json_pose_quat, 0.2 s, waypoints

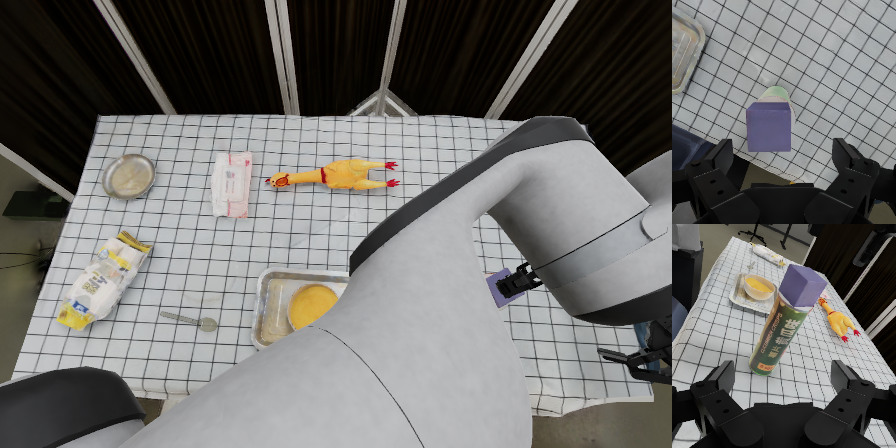R 301 -459 215, 24 88 -41, 92 -7 39, 85. L 358 -292 300, 1 0 -100, 50 -87 1, 85. Camera 214 -1 836, 36 1 -93, 5 -100 1
{"right": {"position": [0.301, -0.459, 0.215], "rotation": [0.228, -0.542, -0.642, -0.493], "gripper": 0.085}, "left": {"position": [0.358, -0.292, 0.300], "rotation": [0.003, 0.966, 0.259, 0.004], "gripper": 0.085}}

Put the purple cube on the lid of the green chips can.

{"right": {"rotation": [0.227, -0.542, -0.642, -0.493]}, "left": {"position": [0.348, -0.285, 0.309], "rotation": [-0.003, 0.966, 0.259, -0.001]}}
